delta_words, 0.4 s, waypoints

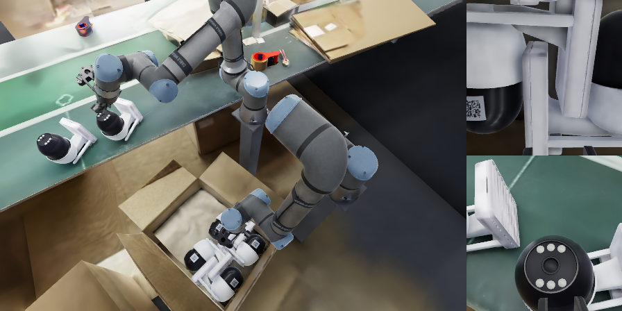R -509 744 695, -46 85 27, 50 0 87, 21. L 31 1164 330, 12 98 18, -77 -2 63, 38. Camera 995, 0 85 53, 100 0 0

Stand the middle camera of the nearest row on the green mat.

R right 0 tipaway 0 open 1 L right 17 down 117 near 11 tipaway 5 tipright 3 close 1
